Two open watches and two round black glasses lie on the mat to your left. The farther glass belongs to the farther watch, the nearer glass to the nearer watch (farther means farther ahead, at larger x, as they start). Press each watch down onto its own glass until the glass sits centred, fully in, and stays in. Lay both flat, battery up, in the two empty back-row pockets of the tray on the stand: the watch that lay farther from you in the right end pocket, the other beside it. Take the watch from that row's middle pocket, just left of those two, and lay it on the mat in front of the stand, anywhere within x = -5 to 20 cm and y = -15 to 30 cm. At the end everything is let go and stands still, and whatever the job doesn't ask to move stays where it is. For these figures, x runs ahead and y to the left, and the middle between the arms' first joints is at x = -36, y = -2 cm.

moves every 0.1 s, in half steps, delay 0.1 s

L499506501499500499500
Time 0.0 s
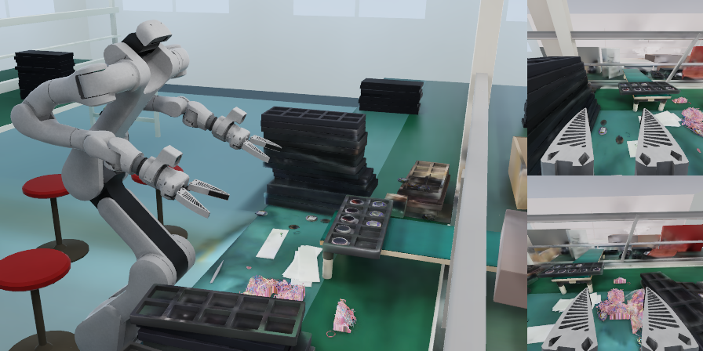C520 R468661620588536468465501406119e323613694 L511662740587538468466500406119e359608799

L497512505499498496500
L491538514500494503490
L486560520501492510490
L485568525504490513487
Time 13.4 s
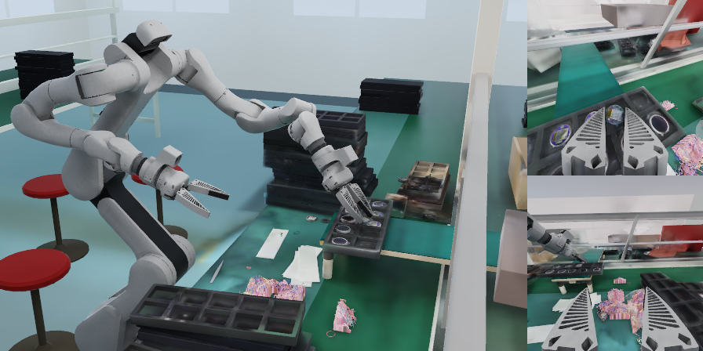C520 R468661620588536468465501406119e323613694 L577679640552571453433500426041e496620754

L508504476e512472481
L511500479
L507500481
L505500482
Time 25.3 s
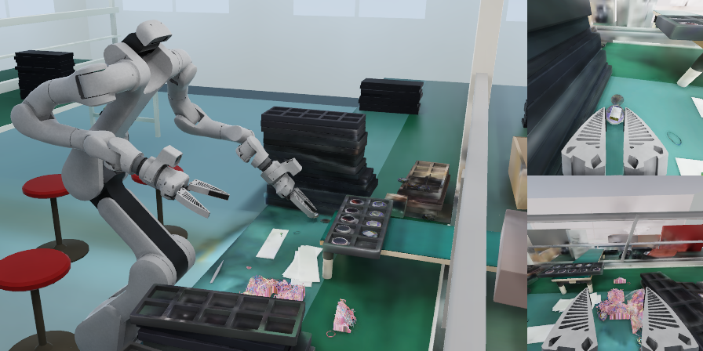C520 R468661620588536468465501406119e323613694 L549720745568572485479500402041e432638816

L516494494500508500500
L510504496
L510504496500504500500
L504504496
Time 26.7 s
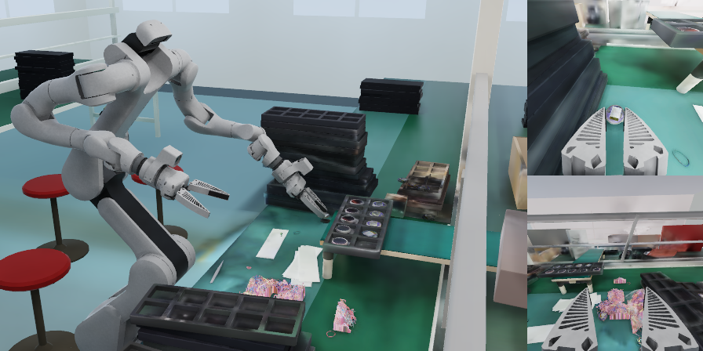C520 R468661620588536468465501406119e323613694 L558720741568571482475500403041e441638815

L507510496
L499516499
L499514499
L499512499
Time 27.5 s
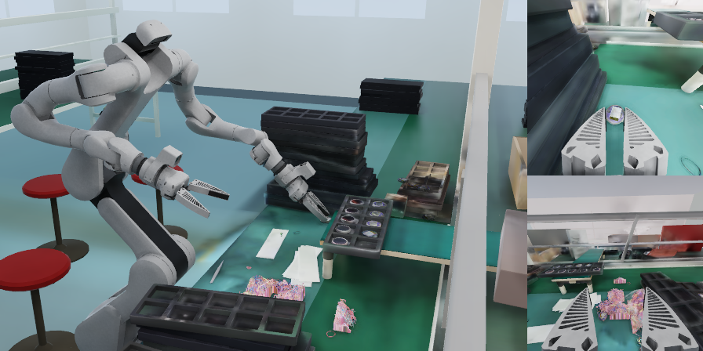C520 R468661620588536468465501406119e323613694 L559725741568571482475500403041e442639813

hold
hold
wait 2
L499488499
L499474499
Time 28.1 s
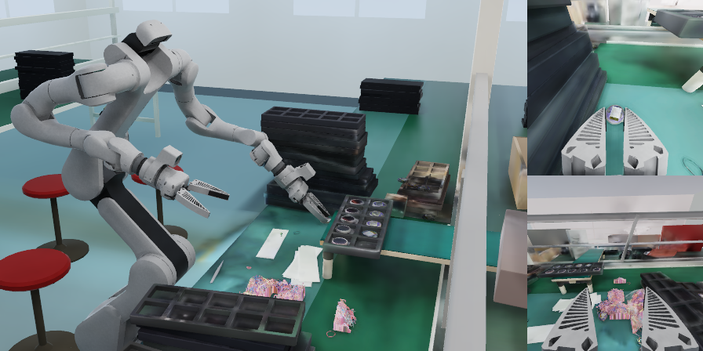C520 R468661620588536468465501406119e323613694 L559725741568571482474500403041e442638813

L501446486500506500500
L502426472500510500500
L507412451499518496500
L509408433497522494500
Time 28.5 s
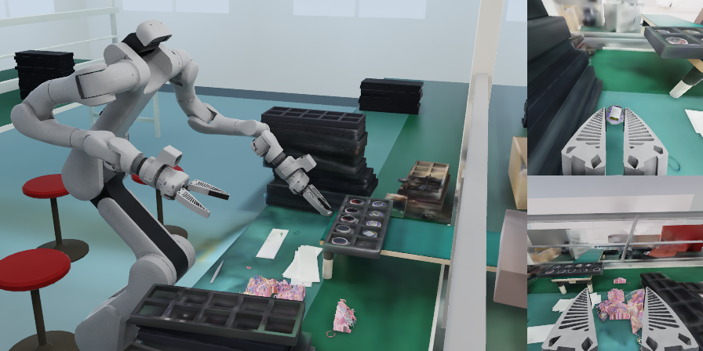C520 R468661620588536468465501406119e323613694 L559711735567570477468499405041e445636815

L510408427497524494500
L512406427499524493500
L514408426499524493500
L513408421499526496500
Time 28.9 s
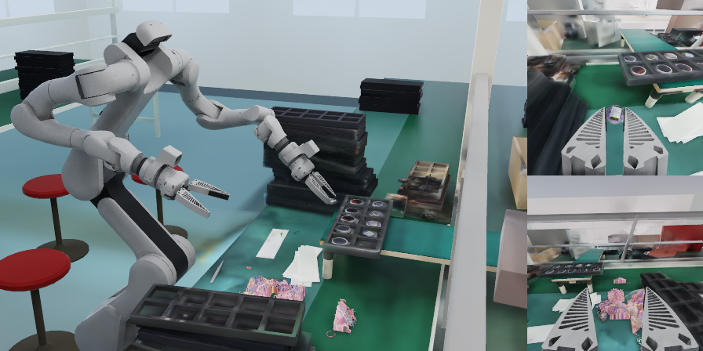C520 R468661620588536468465501406119e323613694 L561694720565568465453499412041e453633814

L511424423499522496500
L515436427499518496500e555490475
L511452428499516499500
L514458431500512497500
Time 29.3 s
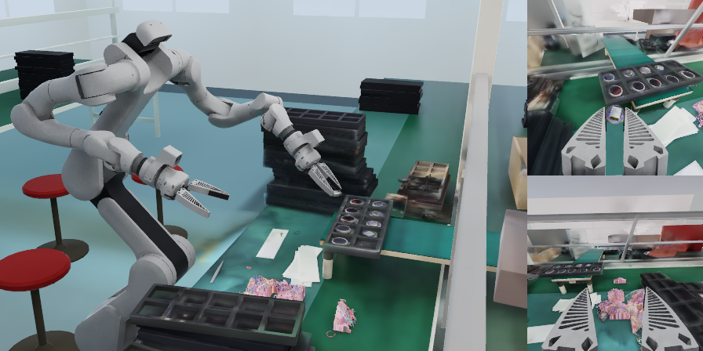C520 R468661620588536468465501406119e323613694 L563682705560567456441499419041e464630810

L512468430499510499500
L512472430499510499500e555480469
L512480430500510500500e557476468
L522478437500506497500
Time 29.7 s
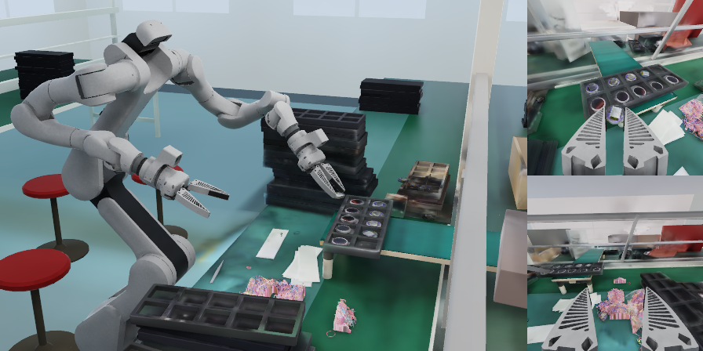C520 R468661620588536468465501406119e323613694 L563680690556567451434499425041e474629802

L521482433501506499500
L515488430500506500500
L518486430500506500500e546480453
L512490430500506500500e548474454
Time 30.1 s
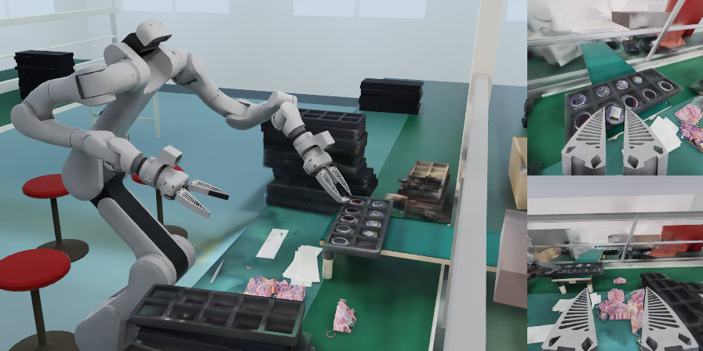C520 R468661620588536468465501406119e323613694 L565680676552568449430499428041e483627792

L519484432499506499500
L517486429500506500500
L515486427500506500500
L513488424500508500500
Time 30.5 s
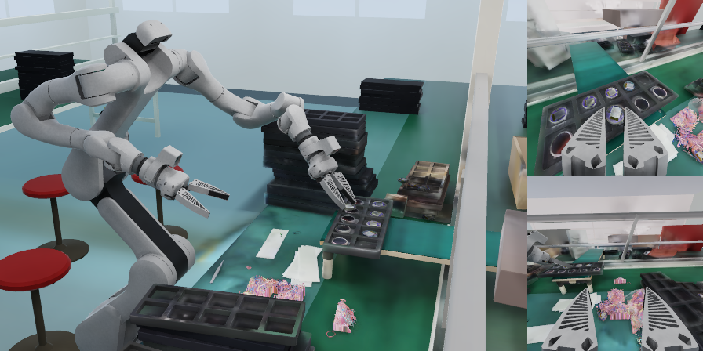C520 R468661620588536468465501406119e323613694 L567679662550569447428500431041e491623782

L511490426500508500500
L512488427500506500500
L513488424500506500500e531464442
L513488424500508500500e530460441
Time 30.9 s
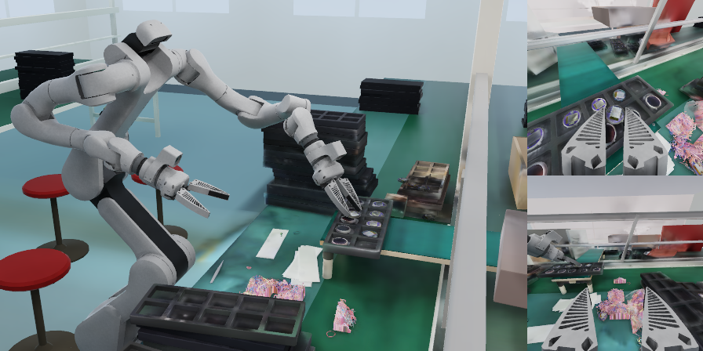C520 R468661620588536468465501406119e323613694 L569680648546570446424500435041e496619769

L517482426499506501500
L514486426500506500500
L508488423500508500500
L510486424500506500500
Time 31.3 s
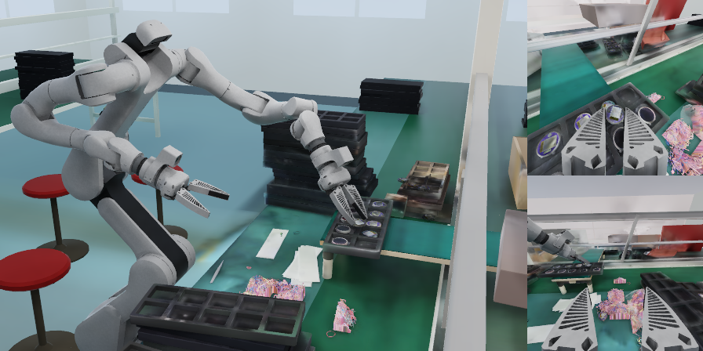C520 R468661620588536468465501406119e323613694 L571680633543571444421500439041e500612757

L510486454
L507488456497504500500
L507496454500506500500
L507492454
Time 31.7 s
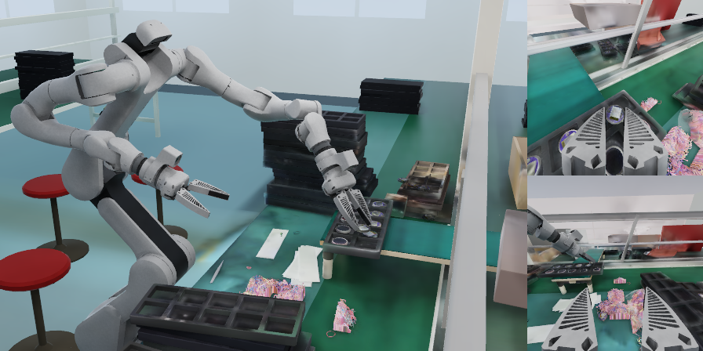C520 R468661620588536468465501406119e323613694 L572680624540572443419500442041e501606748

L506488471
L501498477
L503508479500502500500
L501508480
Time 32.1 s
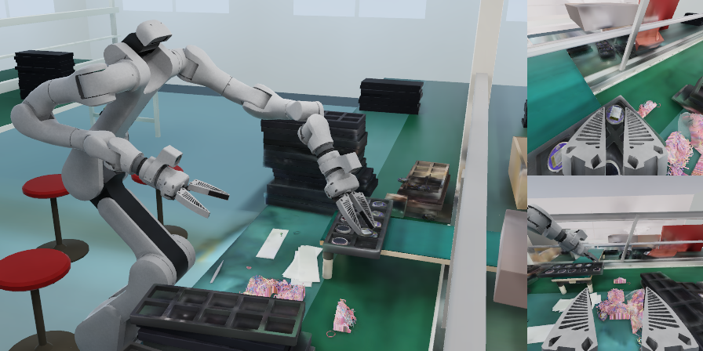C520 R468661620588536468465501406119e323613694 L572680619540572443418500443041e501603741

L504502483
L501502486499502501500
L501502489
L503502495
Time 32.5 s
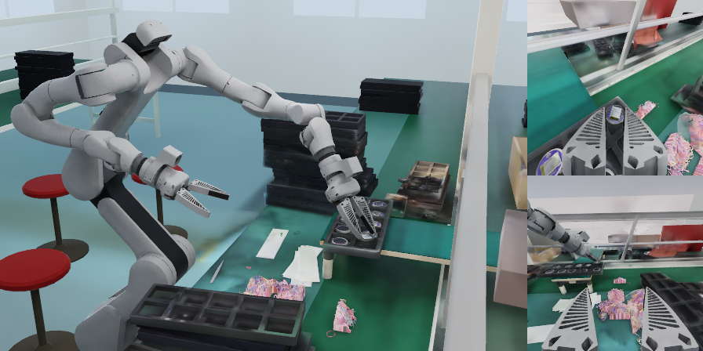C520 R468661620588536468465501406119e323613694 L573681617539572442418499443041e501601738

L500506497
L501508499
L500510500
L499506499
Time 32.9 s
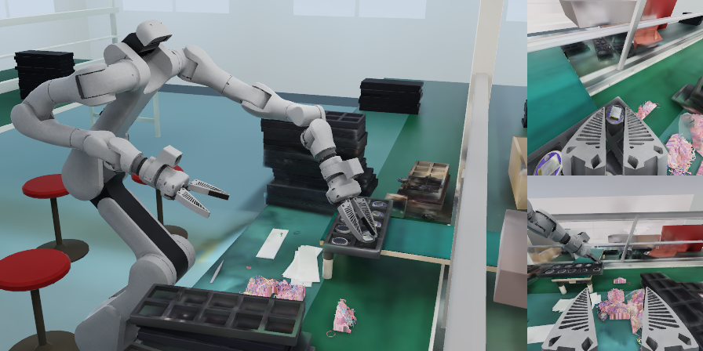C520 R468661620588536468465501406119e323613694 L573683616539572442418499443041e500601738

hold
hold
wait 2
L500508497
L500512494
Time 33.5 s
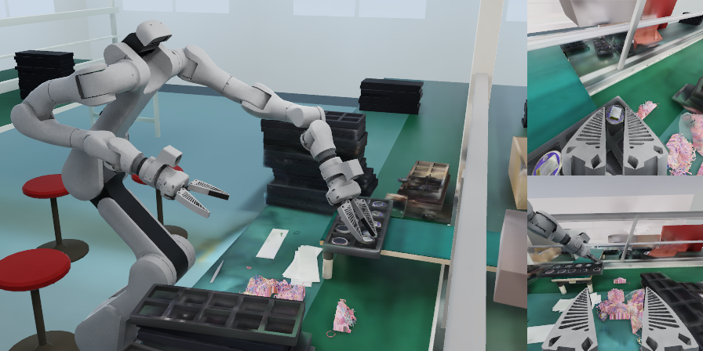C520 R468661620588536468465501406119e323613694 L573683616539572442417499444041e500601737

L500512494
L499508496
L500506497
L500508500
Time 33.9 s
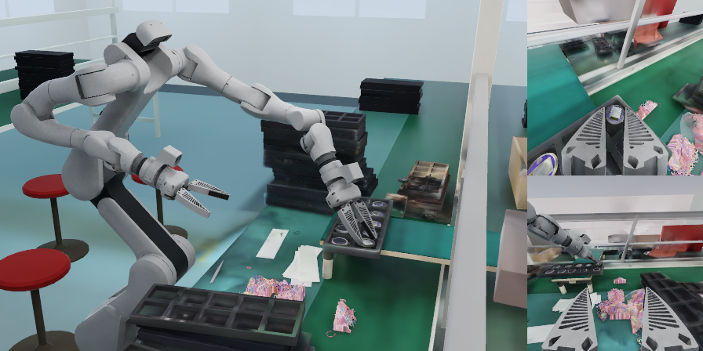C520 R468661620588536468465501406119e323613694 L573686615539572442417499444041e500601736

L500512500
L500512500
L500508500
L500502500500500500514
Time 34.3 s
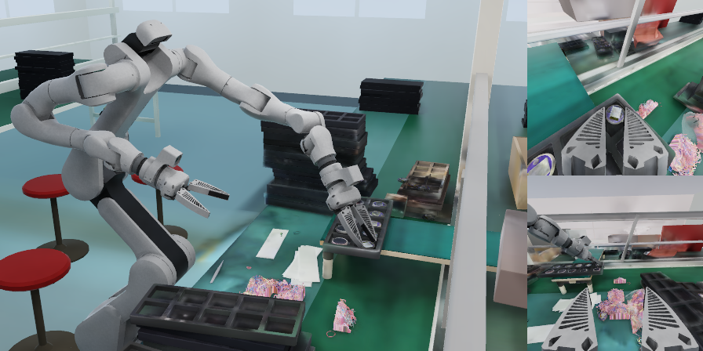C520 R468661620588536468465501406119e323613694 L573688615539572442417499444041e499602735

L500500500500500500505
hold
hold
hold
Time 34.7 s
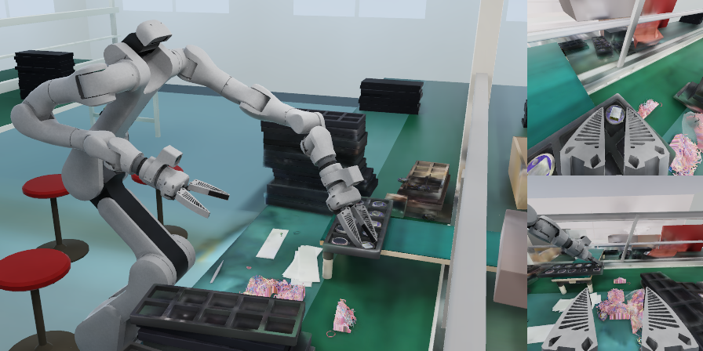C520 R468661620588536468465501406119e323613694 L573688615539572442417499444046e499602735

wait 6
L500488500
L500478500
L504456510
L508442517
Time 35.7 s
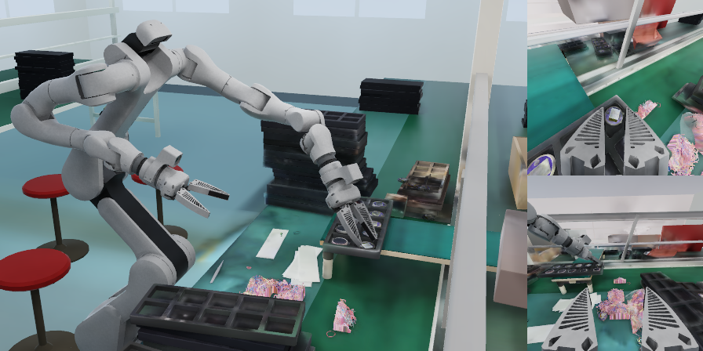C520 R468661620588536468465501406119e323613694 L573683615539571442417499444046e500601737

L516460539
L521484559
L526502571
L524508572
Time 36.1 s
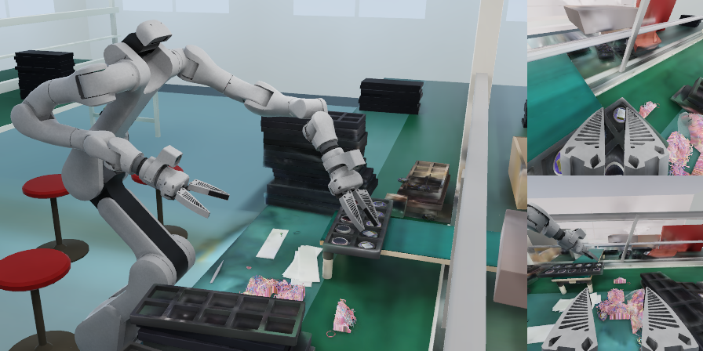C520 R468661620588536468465501406119e323613694 L576677624539571442417500444046e503601746

L522506569500500500500
L522506569
L523506571
L522506569
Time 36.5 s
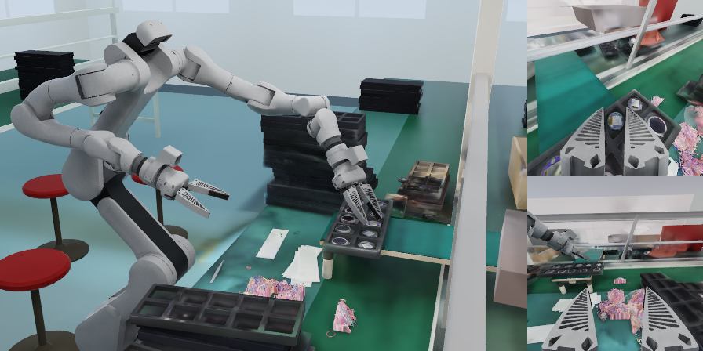C520 R468661620588536468465501406119e323613694 L581678637539571441417500444046e504603756

L512504543
L511504536
L509504537501502501500
L513504542e496510525
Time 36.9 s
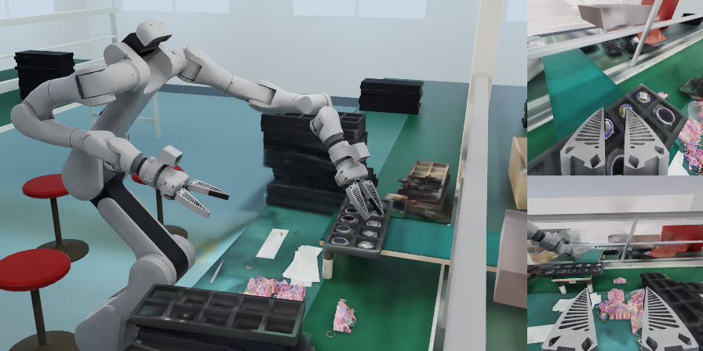C520 R468661620588536468465501406119e323613694 L583679645538571441417500445046e504603763

L513502529e496512517
L500518518
L499520514
L504518513
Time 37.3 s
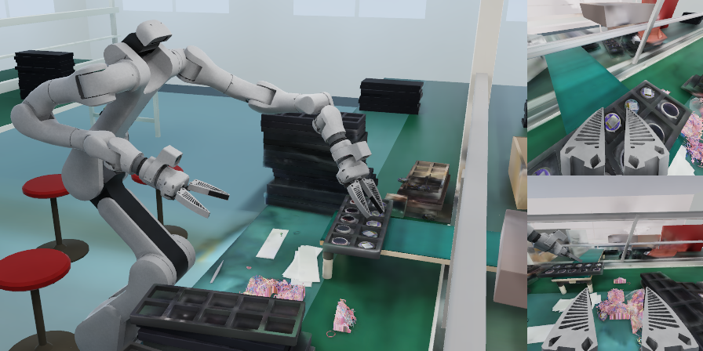C520 R468661620588536468465501406119e323613694 L585680649539571442417500445046e503604766

L505516512
L505512512
L505508509
L503510506
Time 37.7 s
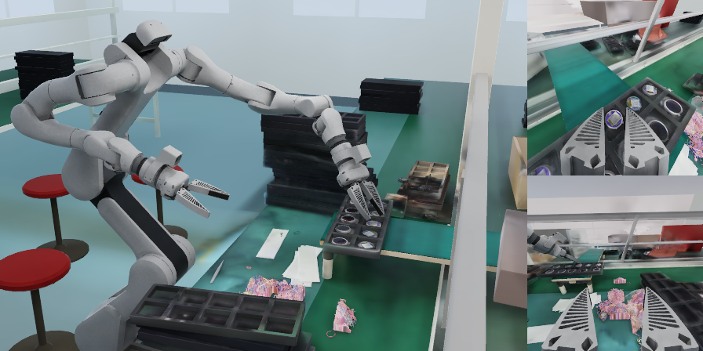C520 R468661620588536468465501406119e323613694 L585682651539571442417500445046e503605766

L503512503
L501514504
L501508501
L500504500
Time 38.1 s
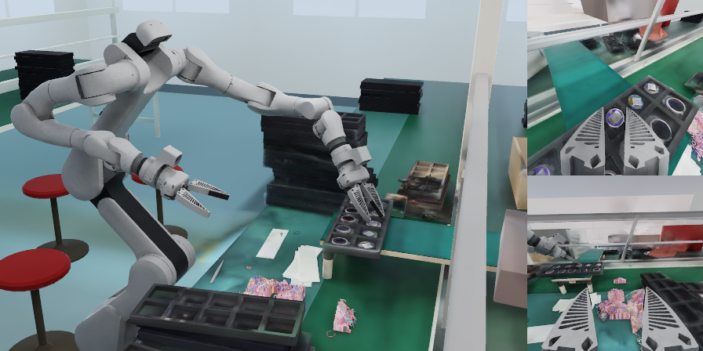C520 R468661620588536468465501406119e323613694 L585684651539572442417500445046e503606766

hold
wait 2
L499506501
L498512504
L497514505
